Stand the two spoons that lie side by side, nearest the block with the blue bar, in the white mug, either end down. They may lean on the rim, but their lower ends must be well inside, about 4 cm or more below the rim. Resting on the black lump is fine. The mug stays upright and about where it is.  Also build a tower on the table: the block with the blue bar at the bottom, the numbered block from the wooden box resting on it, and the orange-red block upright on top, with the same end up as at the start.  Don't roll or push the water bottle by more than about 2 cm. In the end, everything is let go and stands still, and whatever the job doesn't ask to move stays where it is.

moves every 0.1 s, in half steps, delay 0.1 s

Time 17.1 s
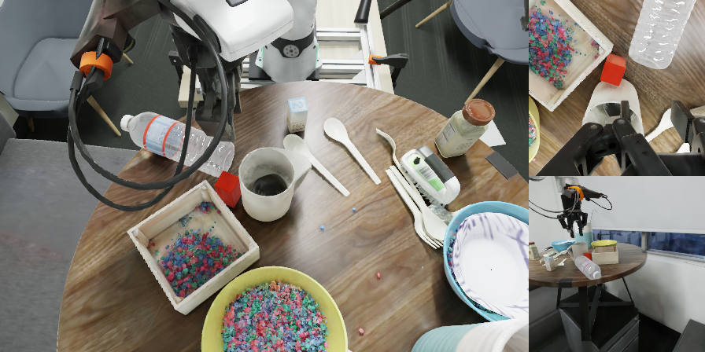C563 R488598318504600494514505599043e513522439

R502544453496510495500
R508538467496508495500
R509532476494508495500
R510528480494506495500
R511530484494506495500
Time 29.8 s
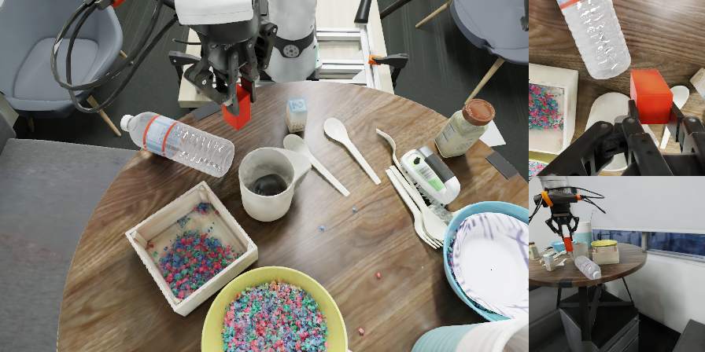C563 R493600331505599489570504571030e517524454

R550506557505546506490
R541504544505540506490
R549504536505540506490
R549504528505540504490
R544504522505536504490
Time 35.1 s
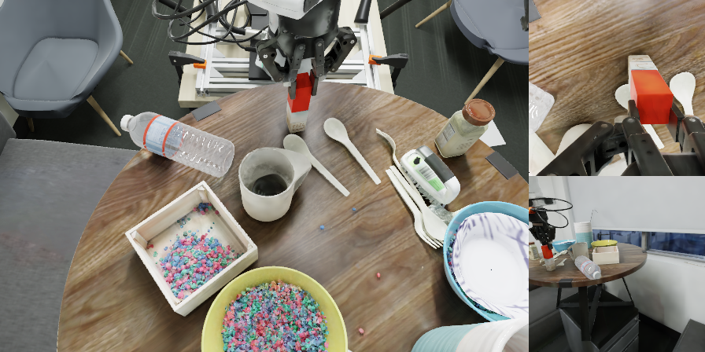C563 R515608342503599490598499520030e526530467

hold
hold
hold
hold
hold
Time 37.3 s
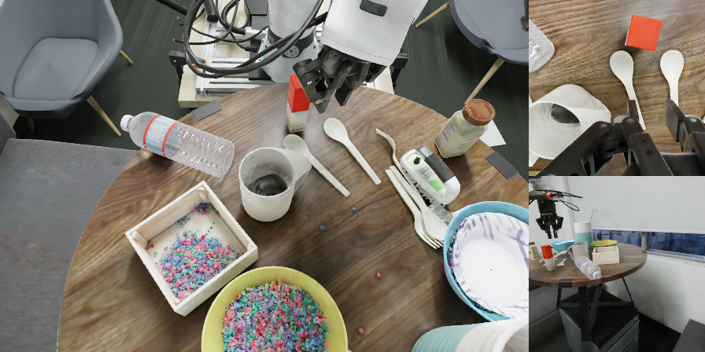C563 R523599328491599509591504542031e524522441

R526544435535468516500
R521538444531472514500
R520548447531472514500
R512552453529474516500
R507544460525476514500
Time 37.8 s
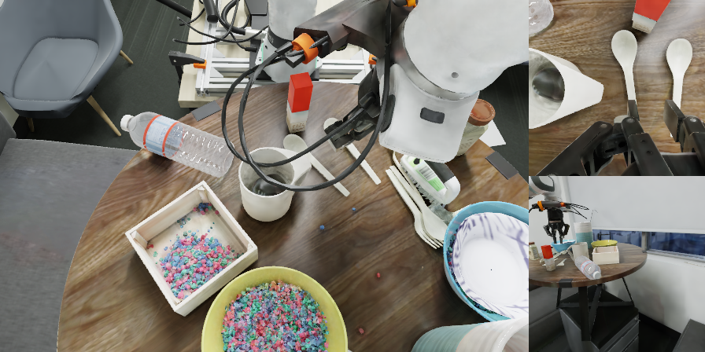C563 R528608319482596523582503556031e522522421

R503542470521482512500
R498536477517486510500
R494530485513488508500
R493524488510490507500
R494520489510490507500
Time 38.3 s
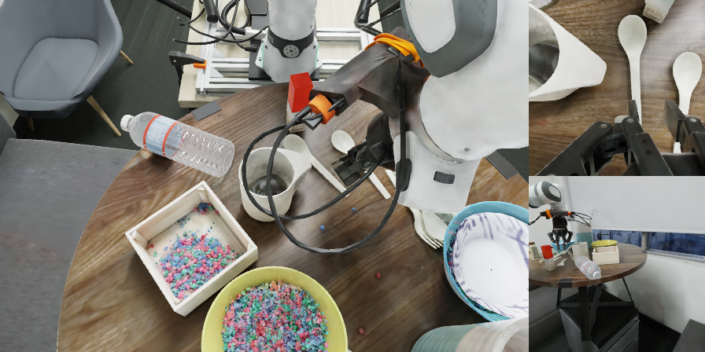C563 R530618316476592530578500563031e521525409

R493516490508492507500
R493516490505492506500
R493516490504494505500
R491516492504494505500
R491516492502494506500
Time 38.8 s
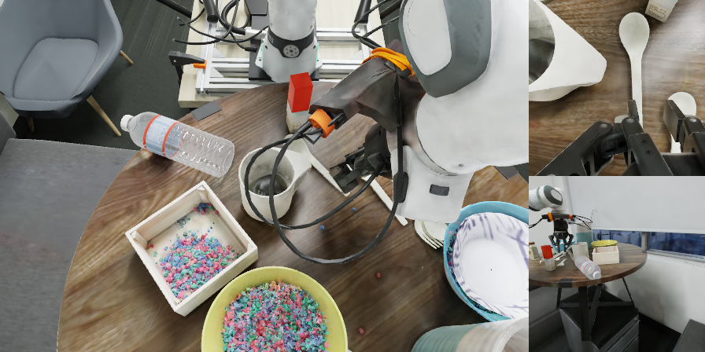C563 R530621316475591532577499564031e521525406

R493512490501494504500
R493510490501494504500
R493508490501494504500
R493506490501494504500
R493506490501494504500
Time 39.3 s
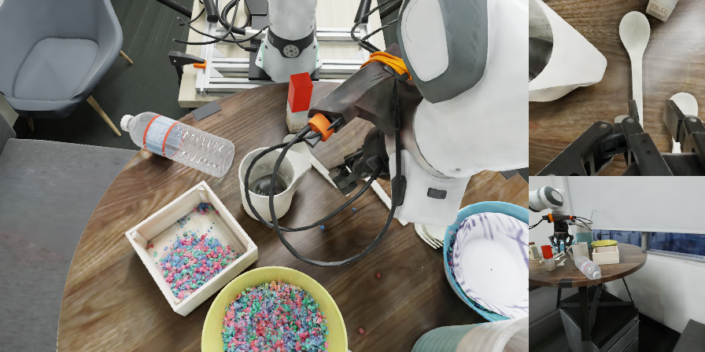C563 R529622316474591532576499565031e521526406

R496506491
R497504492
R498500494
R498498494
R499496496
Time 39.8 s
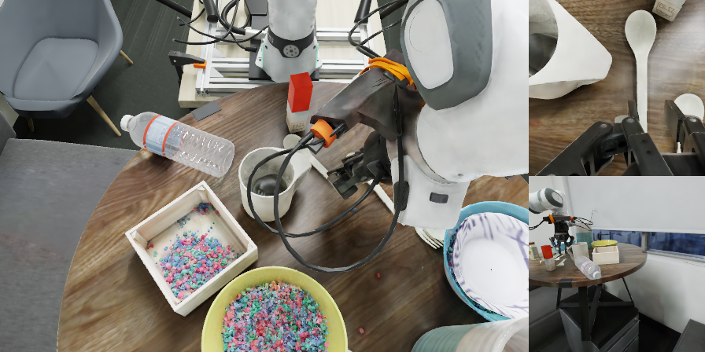C563 R529623316472590532575500567031e521526405

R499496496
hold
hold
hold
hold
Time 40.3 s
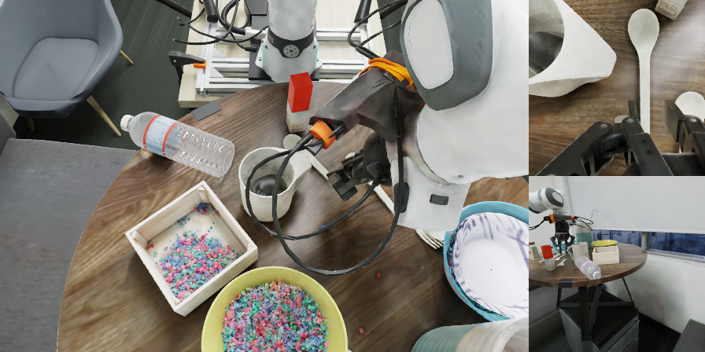C563 R529623315472591532575500566031e521526404

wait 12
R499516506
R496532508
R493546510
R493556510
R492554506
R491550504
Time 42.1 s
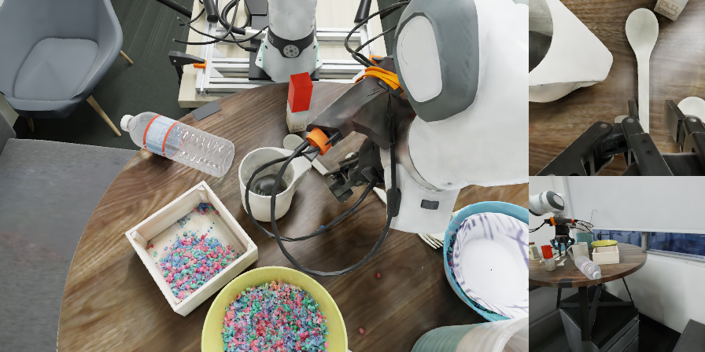C563 R528628317472590534575498567031e521527403

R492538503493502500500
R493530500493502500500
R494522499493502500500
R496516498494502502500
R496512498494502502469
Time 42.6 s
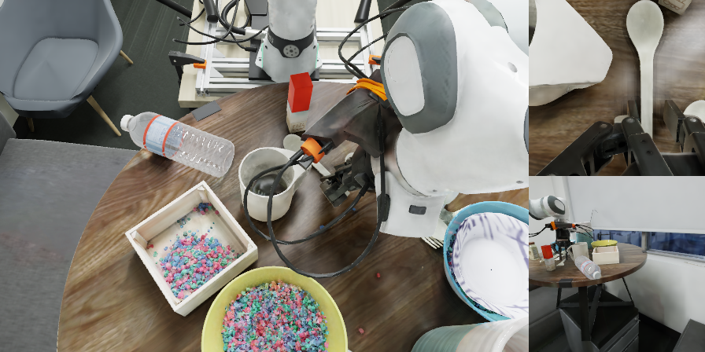C563 R528632317472590534574497567031e520527402

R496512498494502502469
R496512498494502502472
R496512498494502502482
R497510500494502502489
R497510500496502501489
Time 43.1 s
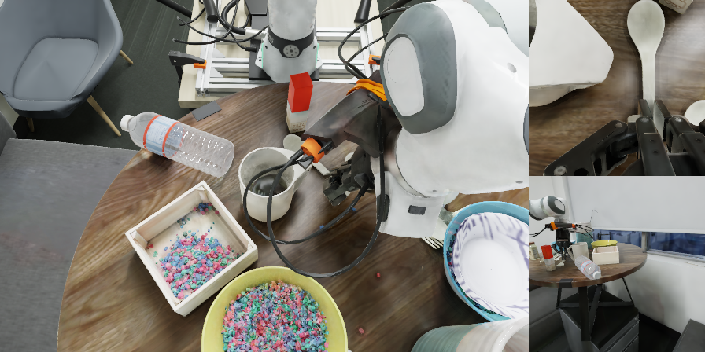C563 R527632317472590534575498566011e520527402

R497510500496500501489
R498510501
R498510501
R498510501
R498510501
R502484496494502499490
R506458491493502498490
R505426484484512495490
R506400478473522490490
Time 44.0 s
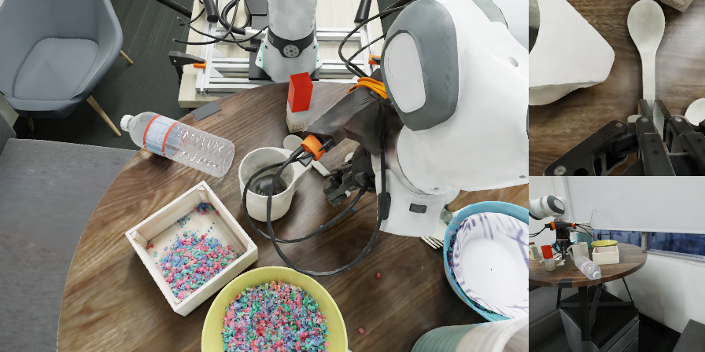C563 R527631316472591532575500566011e520526404

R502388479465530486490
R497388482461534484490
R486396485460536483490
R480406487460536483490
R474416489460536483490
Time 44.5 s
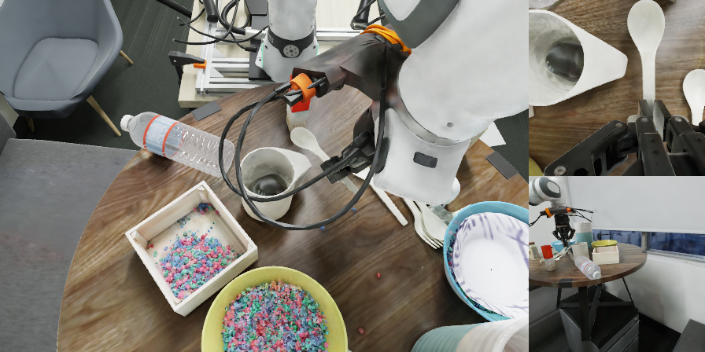C563 R525611309483598512587509549011e521523417

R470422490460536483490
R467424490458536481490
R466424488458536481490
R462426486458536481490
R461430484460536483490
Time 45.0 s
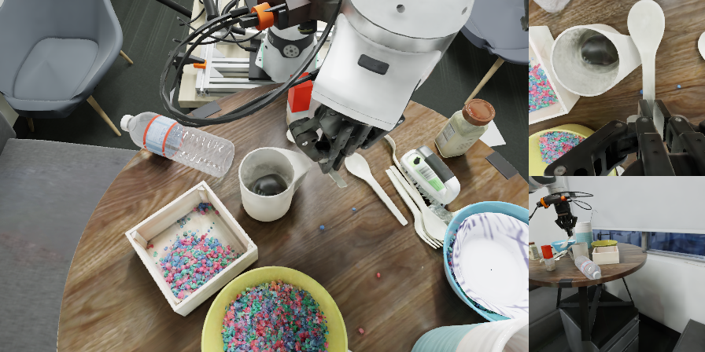C563 R519598304491599491595511528011e521521429

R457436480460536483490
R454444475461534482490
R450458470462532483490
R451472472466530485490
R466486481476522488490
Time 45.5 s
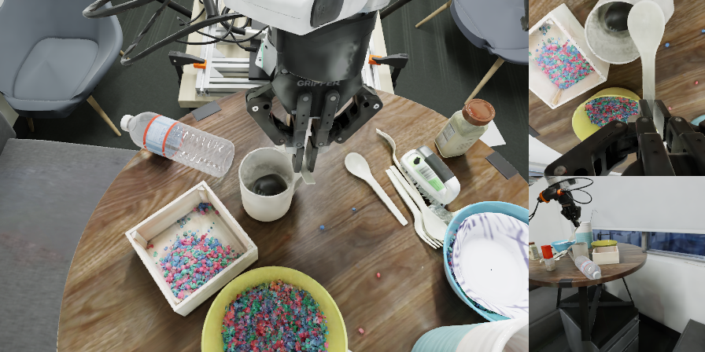C563 R508586297495594465600506503011e521522438

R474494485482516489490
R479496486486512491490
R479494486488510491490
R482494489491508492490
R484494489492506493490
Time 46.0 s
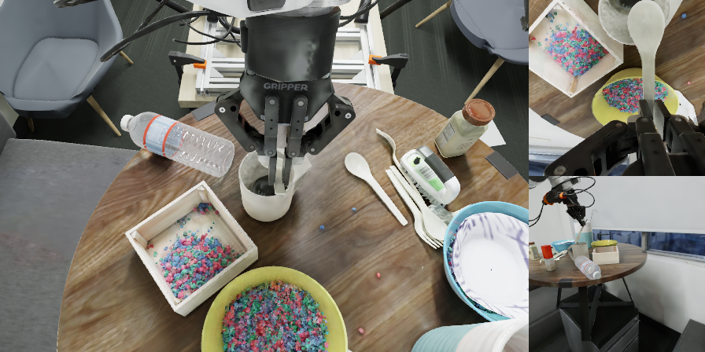C563 R503586293495591458600503495010e521522439

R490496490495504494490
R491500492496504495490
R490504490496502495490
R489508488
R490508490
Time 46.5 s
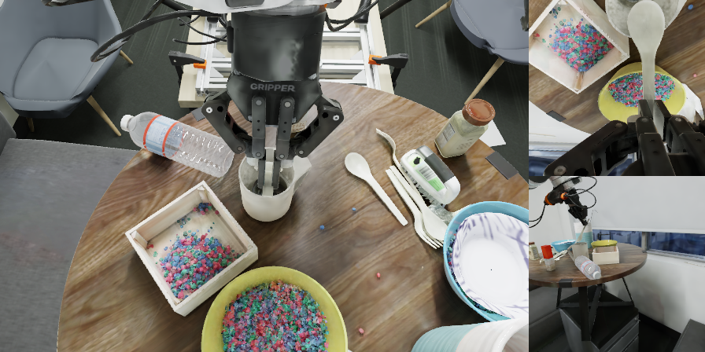C563 R500585292495589455600502492010e521522439

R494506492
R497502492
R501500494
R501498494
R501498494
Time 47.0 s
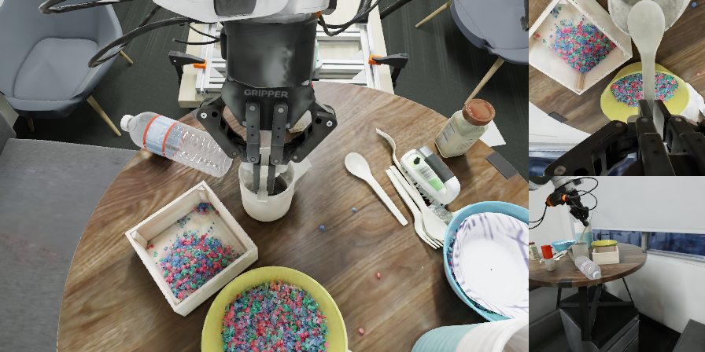C563 R499586292496589455600500491010e520522439

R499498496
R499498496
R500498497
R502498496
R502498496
